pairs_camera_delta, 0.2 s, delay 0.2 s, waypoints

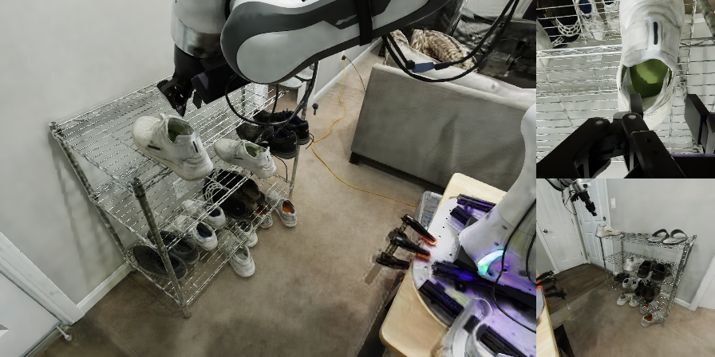R -165 -152 603, -33 42 85, -68 52 -52, 36. Camera 661, 4 -71 -70

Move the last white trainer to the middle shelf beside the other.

position x=+0 y=+1 z=+3 rotation rx=-0.5 ry=+0.0 rz=+0.2 grip=+1
